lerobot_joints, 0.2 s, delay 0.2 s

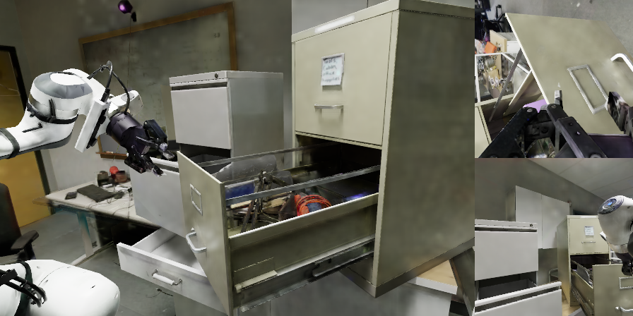R joints 11 -55 15 -136 -40 77 -1, 248 -62 428, 15 -76 -63, -14 61 -78, 54. Camera -168 -551 589, 81 54 -24, 54 -84 -5
{"j1.pos": 11.0, "j2.pos": -55.3, "j3.pos": 14.9, "j4.pos": -136.5, "j5.pos": -40.3, "j6.pos": 76.7, "j7.pos": -1.2, "grip.pos": 61}

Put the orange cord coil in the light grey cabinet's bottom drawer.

{"j1.pos": 4.3, "j2.pos": -44.4, "j3.pos": 7.5, "j4.pos": -118.3, "j5.pos": -36.8, "j6.pos": 78.5, "j7.pos": 2.8, "grip.pos": 69}
